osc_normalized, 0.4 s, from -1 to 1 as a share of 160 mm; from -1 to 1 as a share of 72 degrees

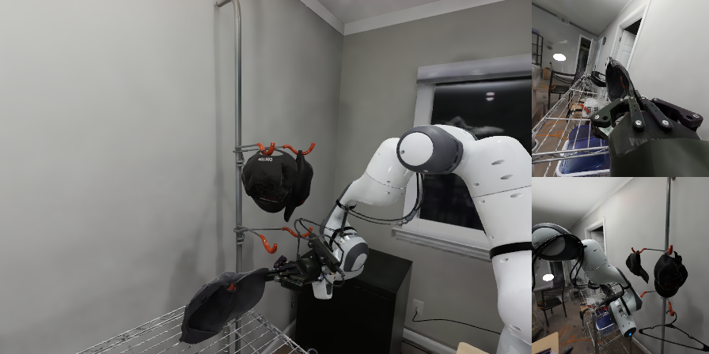R 544 159 135, 31 94 11, 90 -33 29, 8. Camera 69 654 537, 70 -70 -16, -71 -71 2

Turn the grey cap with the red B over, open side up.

[0.000, 0.000, 0.000, 0.185, 0.554, 0.064, 0.99]
